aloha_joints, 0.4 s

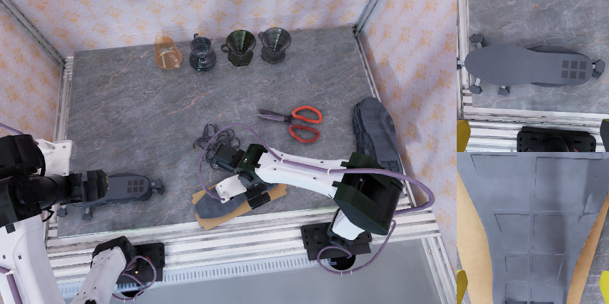R joints 54 99 61 -52 1 -55, 169 -68 43, 0 -1 -100, 94 33 -1, 93. L joints 16 59 77 -89 0 13, 172 342 263, 33 7 -94, 2 -100 -7, 93. Camera -4 3 878, 33 -2 -94, -11 -99 -2
[0.284, 1.024, 1.350, -1.552, 0.008, 0.225, 1.00, 0.950, 1.732, 1.064, -0.903, 0.015, -0.960, 1.00]

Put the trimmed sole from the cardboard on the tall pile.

[0.284, 1.024, 1.350, -1.552, 0.008, 0.225, 1.00, 0.951, 1.773, 1.009, -0.808, 0.015, -0.940, 1.00]
